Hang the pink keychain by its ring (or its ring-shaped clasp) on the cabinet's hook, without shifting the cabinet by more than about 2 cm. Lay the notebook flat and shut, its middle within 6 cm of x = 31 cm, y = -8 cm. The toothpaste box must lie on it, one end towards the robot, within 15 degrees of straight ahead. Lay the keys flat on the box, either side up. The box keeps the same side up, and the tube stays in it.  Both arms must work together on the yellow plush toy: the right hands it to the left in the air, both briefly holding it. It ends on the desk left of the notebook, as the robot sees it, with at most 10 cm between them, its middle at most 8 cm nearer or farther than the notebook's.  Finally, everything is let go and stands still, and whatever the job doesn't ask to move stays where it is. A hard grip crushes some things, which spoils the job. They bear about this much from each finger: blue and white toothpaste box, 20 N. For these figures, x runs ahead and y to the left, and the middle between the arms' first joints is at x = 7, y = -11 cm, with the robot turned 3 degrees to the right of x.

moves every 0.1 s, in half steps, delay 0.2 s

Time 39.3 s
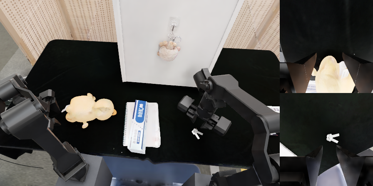C553 R556659336501600501578500437030 L409664343531594511471498596058

L449424490500482500500
L463444493500486500500
L484474495500494498500
L496492498
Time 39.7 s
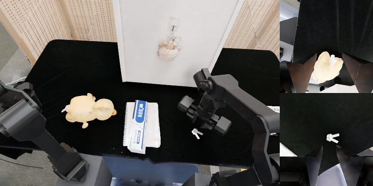C553 R556659336501600501578500437030 L399649341529594515459498591058

hold
hold
hold
R505524508500500500495
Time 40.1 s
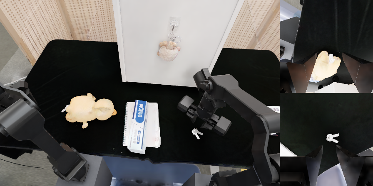C553 R556660336501600501578500437028 L398648341530594515458498591058

R511550515500500500495
R511554511
R505544508
R500538504500500500494
R500536502
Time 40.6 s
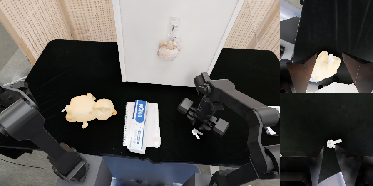C553 R558668338501600501578500437024 L398648341530594515458499591058

R500522498500500500490
R500508498500500500491
R500500500500500500493
R500500500500500500496
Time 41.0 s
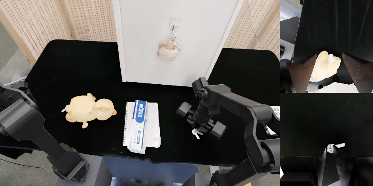C553 R558673338501600501578500437005 L398648341530594515458499591058

R500500500500500500495
hold
hold
hold
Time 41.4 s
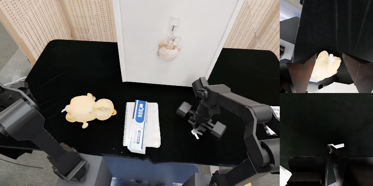C553 R558672338501600502578501437001 L398648341530594515458499591058

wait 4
R500462498
R500422498
R477400494500478500500
R457402489500454500500
R433428485500422498500
R420454482500404498500
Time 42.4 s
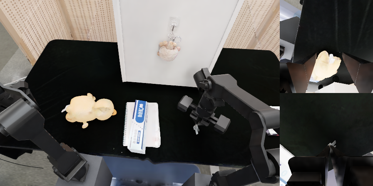C553 R553656337500600501586501449001 L398648341530594515458499591058

R412472482500396498500
R411474487500398498500
R404474525502402498500
R398472562502408498500
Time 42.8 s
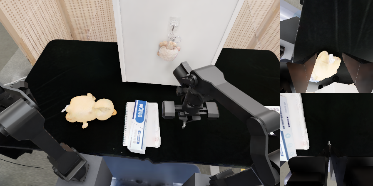C553 R534648334499600501597501524001 L398648341530594515458499591058

R398480562502406498500
R401492539502402498500
R395500524502398498500
R389500520502398498500
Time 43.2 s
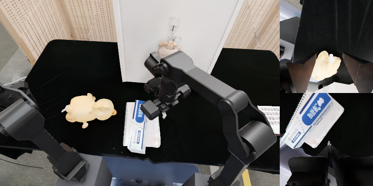C553 R516645343498600501568501574001 L398648341530594515458499591058

R409502515502418498500
R431502511500438500500
R464502507500470500500
R490500503500490500500
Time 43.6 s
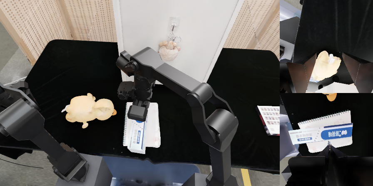C553 R497646346498600500516501599001 L398648341530594515458499591058

hold
hold
hold
hold
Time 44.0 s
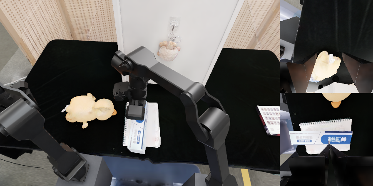C553 R496646346498600499511501599001 L398648341530594515458499591058

R497520490
R495542480500498498500
R492542471
R494528468
R495520464
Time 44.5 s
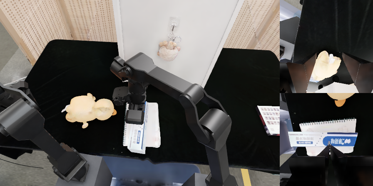C553 R495652342499600499509501600001 L398648341530594515458499591058

R495522464
R497530466
R498536470
R500538472
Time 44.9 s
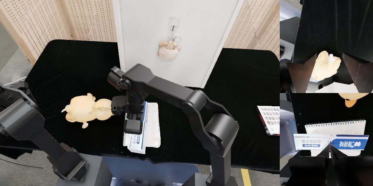C553 R494655335498600499509501600001 L398648341530594515458499591058

R498530472
R499516482
R500506496
hold
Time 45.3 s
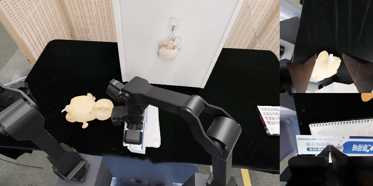C553 R494661330499600500510500600001 L398648341530594515458499591058

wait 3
R500500500500500502522
R498500498500500502522
R500500500500500500515
hold
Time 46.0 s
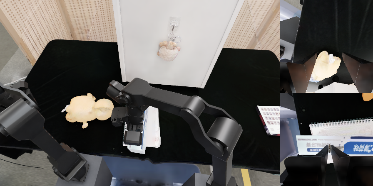C553 R494662330498600500510500600026 L398648341530594515458499591058

hold
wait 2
R500462498
R502422498
R534400501500508500500
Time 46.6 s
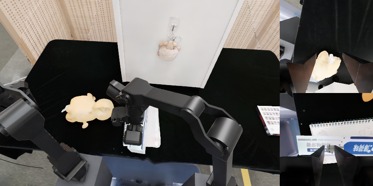C553 R494657331498600500510500600020 L398648341530594515458499591058

R567402505500516500500
R607436510500528500500
R631470512500536500500
R641488514500542500500
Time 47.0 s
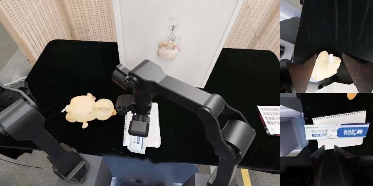C553 R509641332498600500523500597020 L398648341530594515458499591058

R639488514500546500500
R611488510500540500500
R585492506500532500500
R540494503500516500500
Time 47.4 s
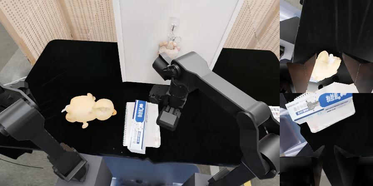C553 R532639335498600501548500588020 L398648341530594515458499591058

R514500501
hold
hold
hold
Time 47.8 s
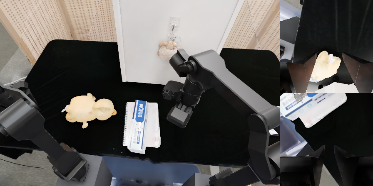C553 R537638335498600501554500584020 L398648341530594515458499591058

hold
hold
hold
hold
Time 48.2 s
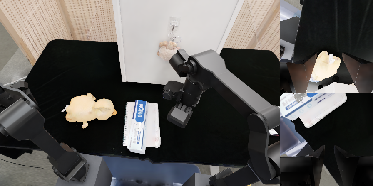C553 R537638335498600501554500584020 L398648341530594515458499591058

hold
hold
hold
hold
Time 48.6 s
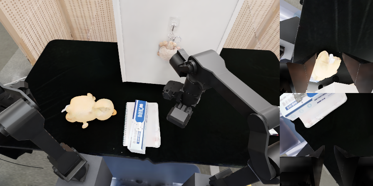C553 R537638335498600501554500584020 L398648341530594515458499591058

hold
hold
hold
hold
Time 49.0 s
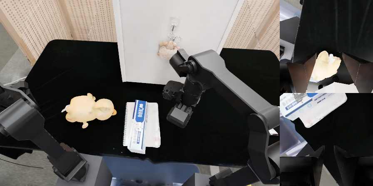C553 R537638335498600501554500584020 L398648341530594515458499591058

done
